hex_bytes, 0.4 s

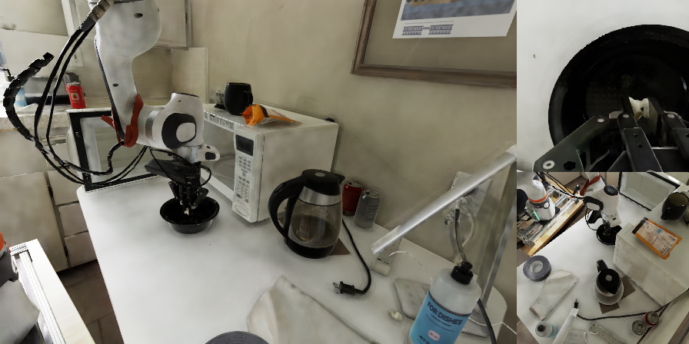R -185 426 677, -1 100 -2, -90 0 44, 20. Camera 483, 3 39 92, 100 -7 0

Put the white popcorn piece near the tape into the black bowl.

7FA80088D800800800C74
